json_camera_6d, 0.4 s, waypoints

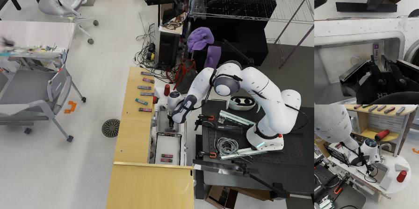R 109 167 1624, 0 69 73, -13 72 -68, 26. Camera 1469, 0 -51 -86
{"arm": {"position": [0.109, 0.167, 1.624], "rotation": [0.992, 0.092, -0.086, -0.126, 0.722, -0.680], "gripper": 0.026}}

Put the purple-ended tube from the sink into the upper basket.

{"arm": {"position": [0.105, 0.195, 1.651], "rotation": [0.994, 0.093, -0.052, -0.103, 0.726, -0.680], "gripper": 0.026}}
